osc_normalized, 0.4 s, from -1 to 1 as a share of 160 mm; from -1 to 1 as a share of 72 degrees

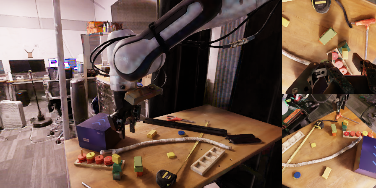R 555 161 190, 3 -4 -100, -10 99 -4, 44. Camera 136 475 469, 71 -66 -25, -69 -73 -2

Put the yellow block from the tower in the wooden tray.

[0.065, 0.051, -0.228, 0.009, 0.012, 0.020, -0.08]
